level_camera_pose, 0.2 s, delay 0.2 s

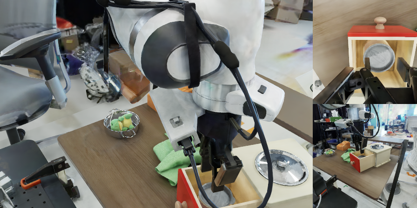R 102 425 413, 1 100 0, -25 0 97, 48. Camera 546, 0 54 84, 100 0 0
R525606353501600500475500597048

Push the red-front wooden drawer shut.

R506606348515599504475500597000
